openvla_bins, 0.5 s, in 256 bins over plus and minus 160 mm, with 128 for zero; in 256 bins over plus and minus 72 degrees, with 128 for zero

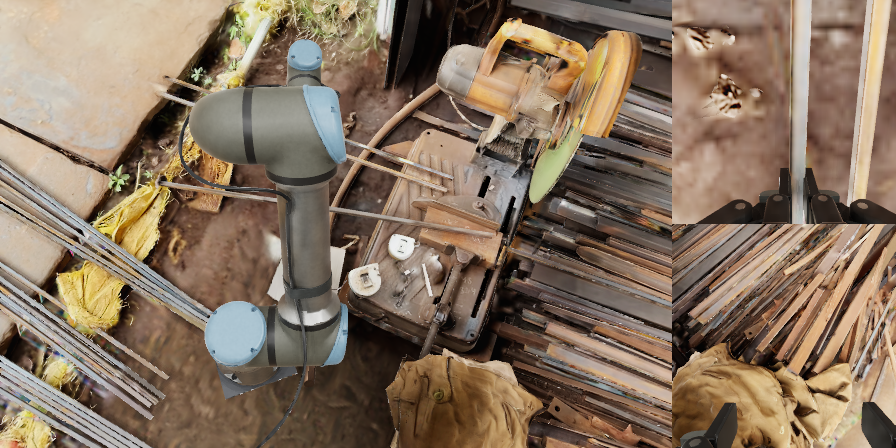R 334 444 709, 44 18 88, 35 87 -35, 88. L -100 -272 1502, -9 33 94, -39 85 -34, 11. Camera 1420, 0 -37 -93

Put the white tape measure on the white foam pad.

128 128 128 128 128 128 255 128 122 110 128 128 128 69
